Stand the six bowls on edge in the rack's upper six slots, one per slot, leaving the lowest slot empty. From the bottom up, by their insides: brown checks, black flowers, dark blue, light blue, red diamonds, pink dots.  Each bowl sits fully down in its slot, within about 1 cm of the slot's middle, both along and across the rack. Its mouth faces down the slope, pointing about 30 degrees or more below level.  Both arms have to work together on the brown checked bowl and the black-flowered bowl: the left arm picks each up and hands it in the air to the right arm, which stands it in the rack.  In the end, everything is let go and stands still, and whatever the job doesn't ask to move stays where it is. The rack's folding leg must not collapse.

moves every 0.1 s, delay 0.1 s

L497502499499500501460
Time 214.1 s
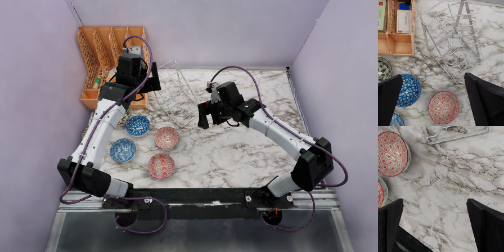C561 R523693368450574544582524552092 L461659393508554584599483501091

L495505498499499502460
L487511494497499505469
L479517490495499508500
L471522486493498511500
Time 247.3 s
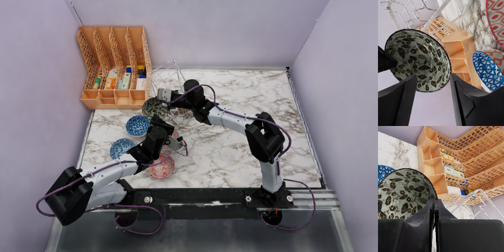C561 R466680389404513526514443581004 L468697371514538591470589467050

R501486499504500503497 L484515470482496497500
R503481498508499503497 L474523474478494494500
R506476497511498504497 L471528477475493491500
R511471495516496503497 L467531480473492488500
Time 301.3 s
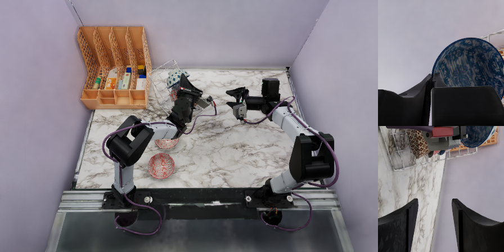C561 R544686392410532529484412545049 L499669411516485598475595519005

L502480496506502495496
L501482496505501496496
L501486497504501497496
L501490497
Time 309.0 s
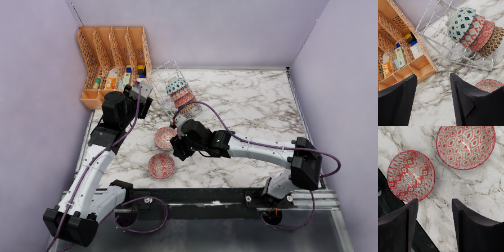C561 R491702338435568534560519578049 L458661376533527590587530460050

R475514503499509508500 L497513490491503492500
R481505504500507507500 L499512491492502495500
R484503503501506506500 L499512491492501497500
R486502503501505505500 L499512492493500498500
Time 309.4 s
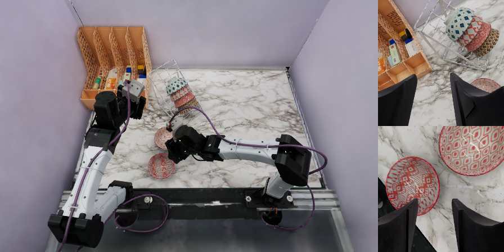C561 R485709338435567535564523574049 L456661375537527589588522457050

R486504502501505504500 L498511492493500499500
R488506501501505503500 L497510493494499499500
R489505501501505503500 L497510493494499499500
R490502502501504504500 L497508494495499499500
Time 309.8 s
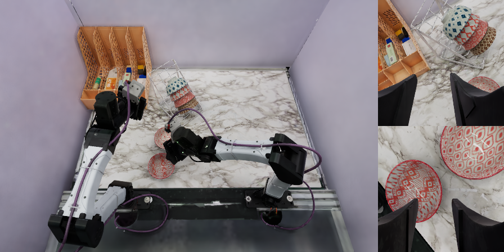C561 R483712338435567535565525572049 L456662374538529588587520456050

R490501502501504504500 L498506495497499499500
R490502502501504503500 L499502497
R491502502501504503500
R492500502501504503500
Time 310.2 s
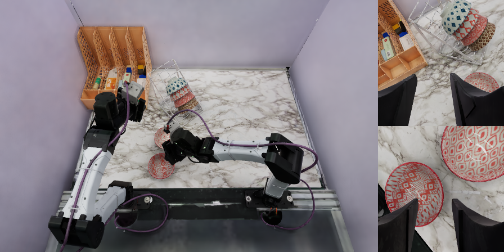C561 R482714338435567536565526571049 L456664373537532587588518456050

R492496502502504503500
R493494502502504503500
R494494502502503503500
R494494502502503503500
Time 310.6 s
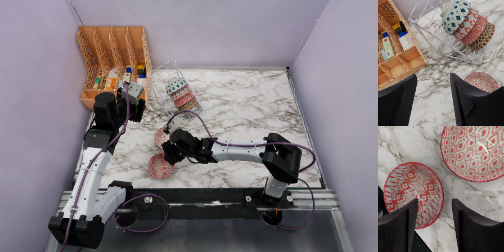C561 R481715338435567536566526571049 L456664373537532587588518456050

R494494502502503503500
R494495502502503503500
R496496502502502502500
R497497502
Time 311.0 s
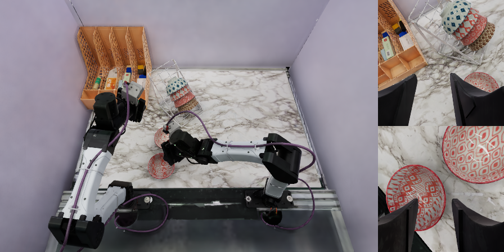C561 R480714338435566538567526570049 L456664373537532587588518456050

R499498502
hold
hold
hold
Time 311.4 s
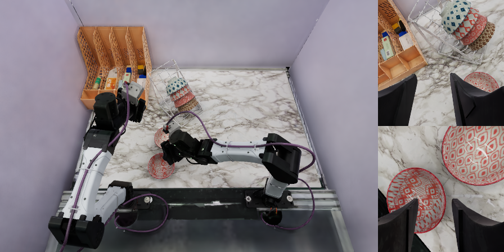C561 R480714339435565539567526569049 L456664373537532587588518456050

R499502500
R499505500
R498511500500499501500
R497516500
R498515500
R501518499
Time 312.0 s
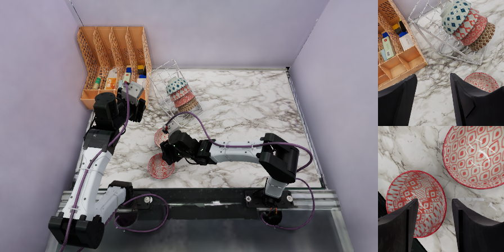C561 R479716339434564540567527569049 L456664373537532587588518456050

R503516498
R504515498
R504515498
R503515498
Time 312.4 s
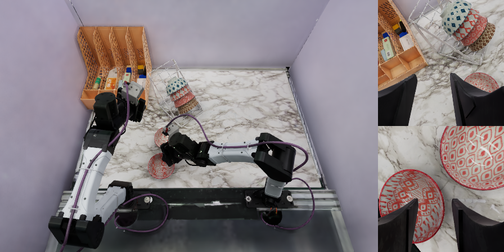C561 R478720339434564540567527569049 L456664373537532587588518456050

R503512498
R504512498
R504512497
R504511497
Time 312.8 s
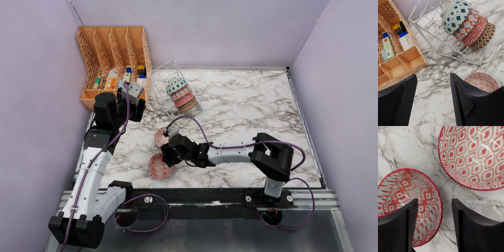C561 R478722339434563540567527569049 L456664373537532587588518456050

R504510497
R504508498
R504506498
R504506497
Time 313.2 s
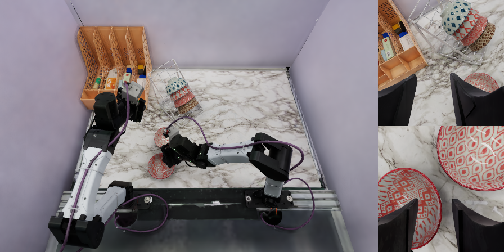C561 R478723339433563540567527569049 L456664373537532587588518456050

R504506497499499498460
R503504498499499498460
R501502499499499499461
R501502499499499499489
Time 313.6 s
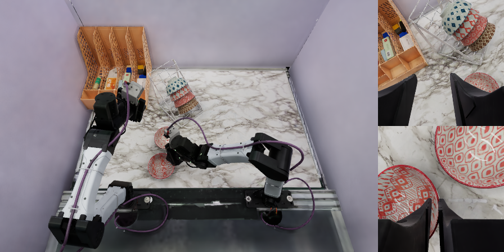C561 R479724339434564540567527569008 L456664373537532587588518456050

R501501499
hold
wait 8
R501498499
R501495499
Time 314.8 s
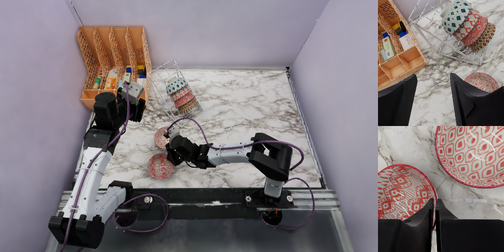C561 R479725339434564539567527569005 L456664373537532587588518456050

R500483499500499500496
R498471500501499501496
R498459502503497502496
R498449505505496504496
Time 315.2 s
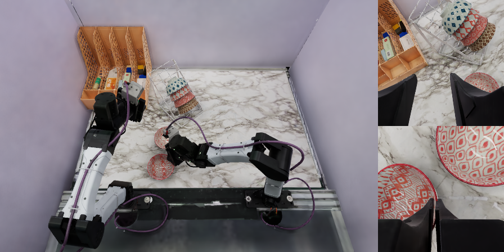C561 R480724338436567537567526569005 L456664373537532587588518456050

R495437509511491508496
R490426514516488512496
R489419520521484515496
R487429519519488515496
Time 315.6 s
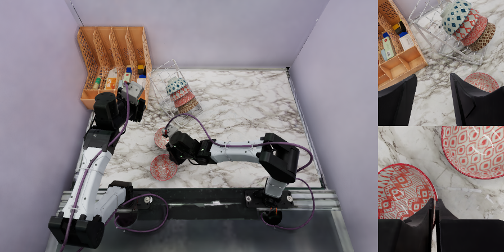C561 R482718337436569533561521576005 L456664373537532587588518456050

R489430519521486515496
R490429520523485515496
R491422522527483516496
R490427521523487516496
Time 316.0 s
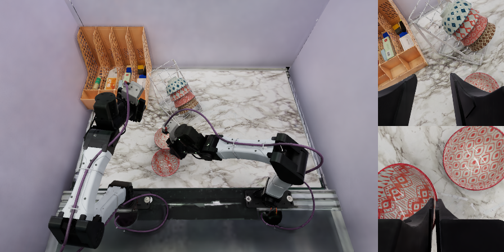C561 R483709341429563532549512586005 L456664373537532587588518456050

R490423521525487517496
R489422521527486517496
R489431518523488516496
R491424521526488517496
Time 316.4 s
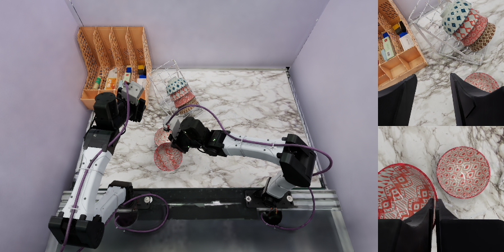C561 R485701345424557530537499593005 L456664373537532587588518456050

R489430517521492517496
R490423519525490518496
R489429517521493518496
R491422520525491518496
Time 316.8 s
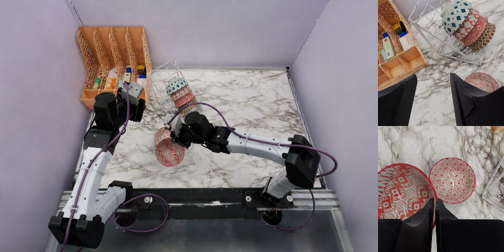C561 R485695348420552529527489596005 L456664373537532587588518456050

R491428518522493518496
R492421520526491519496
R492427517523493519496
R493420520527492519496
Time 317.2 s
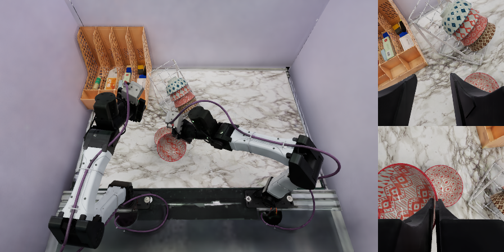C561 R486690351417548528520479596005 L456664373537532587588518456050

R491425516523494519496
R491429513520495518496
R493423516524494519496
R493428514522495518496
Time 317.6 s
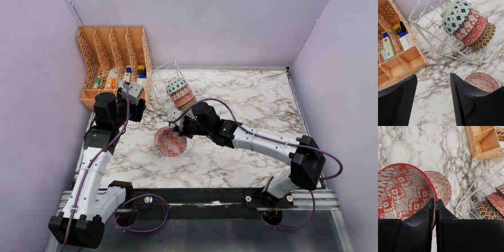C561 R486685354414543527514470594005 L456664373537532587588518456050

R496419520528494519496
R495422516524495519496
R494427512521496518496
R496421515525495519496
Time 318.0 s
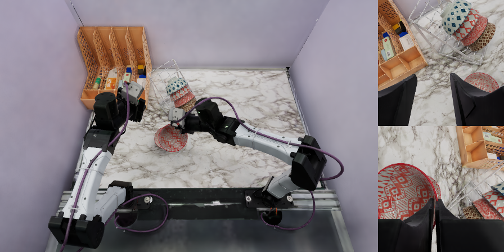C561 R486680357412539526510460591005 L456664373537532587588518456050

R496426512523495518496
R497421519529494518496
R497425516525496518496
R496429512522497517496
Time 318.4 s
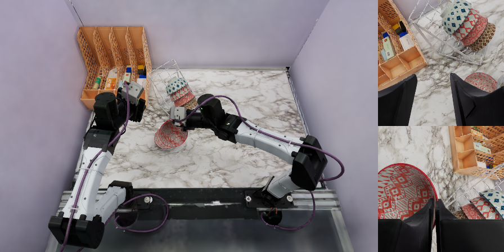C561 R486676360410535525506452587005 L456664373537532587588518456050

R497427515526495517496
R498424520531494517496
R498426520529495517496
R498424523532494517496
